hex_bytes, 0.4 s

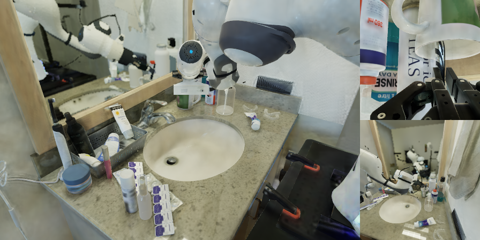R 33 361 996, 0 54 84, -100 -1 0, 14. Camera 504, 0 50 86, 100 0 0

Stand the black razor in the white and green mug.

83B7FE828800800800FEF
